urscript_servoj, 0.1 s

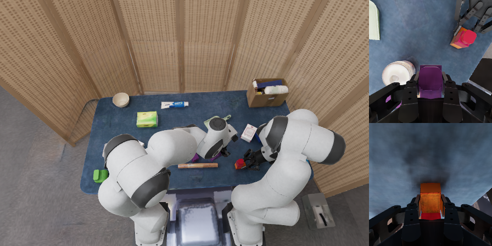R joints -17 13 -8 -156 48 131 -34, 280 -282 29, -10 64 -76, -99 -16 0, 30. L joints -37 -3 -14 -147 -11 154 -31, 306 -131 170, 5 -17 -98, -83 -56 5, 30. Camera -141 46 1211, 52 2 -86, 0 -100 -2
servoj([-0.2960, 0.2295, -0.1400, -2.7152, 0.8416, 2.2897, -0.5909]) # right
rq_move(166) # right
servoj([-0.6431, -0.0468, -0.2439, -2.5613, -0.1880, 2.6803, -0.5345]) # left
rq_move(165) # left

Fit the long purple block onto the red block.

rq_move(255) # right
servoj([-0.7039, 0.0866, -0.3099, -2.4593, -0.1804, 2.7641, -0.3063]) # left
rq_move(255) # left
